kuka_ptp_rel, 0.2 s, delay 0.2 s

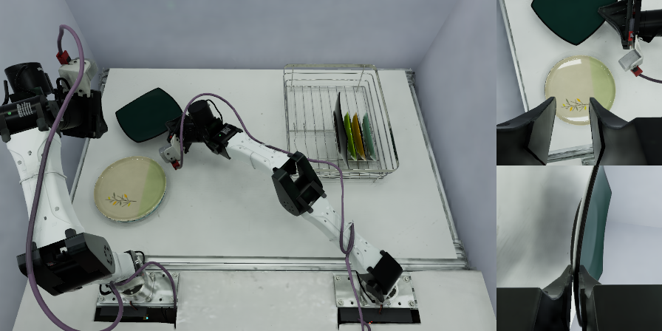R joints 48 164 145 -6 -26 -93, 470 276 73, 22 89 -39, 24 34 91, 6. L joints 23 77 92 -65 23 25, 307 378 308, 69 -13 -72, -18 -98 0, 36. Camera -164 16 962, 49 1 -87, 1 -100 0

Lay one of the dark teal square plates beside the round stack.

R: PTP_REL {A1 -0.05, A2 0.38, A3 -0.45, A4 0.68, A5 -0.08, A6 0.09}
R: GRIP(0.0)
L: GRIP(36.0)
